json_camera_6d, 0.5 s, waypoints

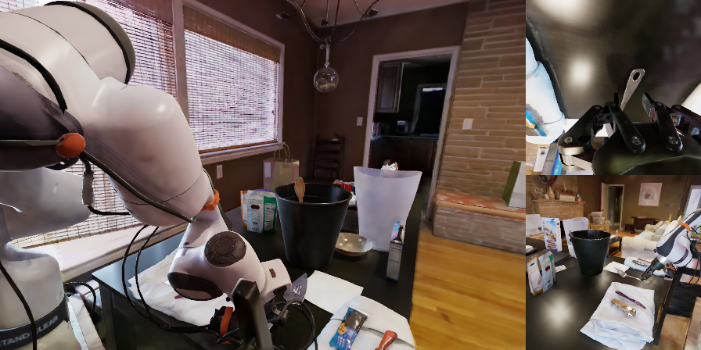R 14 376 664, 24 73 64, -88 -11 45, 44. Camera 533, 1 -98 -22
{"arm": {"position": [0.014, 0.376, 0.664], "rotation": [-0.404, 0.673, -0.620, -0.884, -0.112, 0.453], "gripper": 0.044}}

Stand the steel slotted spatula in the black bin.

{"arm": {"position": [0.020, 0.384, 0.670], "rotation": [-0.404, 0.680, -0.612, -0.882, -0.112, 0.457], "gripper": 0.044}}
